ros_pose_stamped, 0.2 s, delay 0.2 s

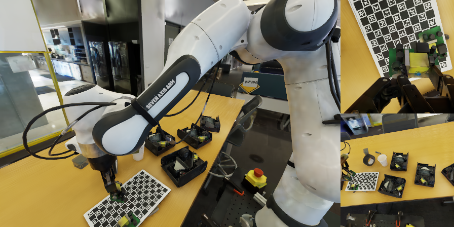R 473 343 169, -2 -7 -100, -95 31 0, 35. Camera 117 462 603, 59 -68 -42, -74 -67 4
pose: {position: {x: 0.4731, y: 0.3429, z: 0.1689}, orientation: {x: 0.588, y: -0.808, z: 0.024, w: 0.030}}
gripper: {position: 0.0345}

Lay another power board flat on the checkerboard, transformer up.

pose: {position: {x: 0.5032, y: 0.2925, z: 0.1454}, orientation: {x: 0.643, y: -0.740, z: 0.111, w: 0.161}}
gripper: {position: 0.0004}
